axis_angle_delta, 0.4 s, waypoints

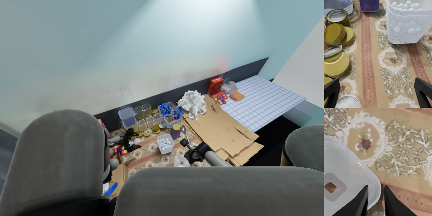R 364 -113 20, 20 14 -97, 61 -79 1, 19. L 449 227 90, 27 -81 -52, -95 -31 0, 89. Base. Camera 67 59 804, 69 1 -72, 0 -100 -1

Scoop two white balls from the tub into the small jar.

right position: 1.2 1.3 10.9; rotation: 0.06 -0.63 -0.77 1.9; gripper: 4.4
left position: 0.0 0.0 0.0; gripper: 9.0
base: 0.0 0.0 0.0
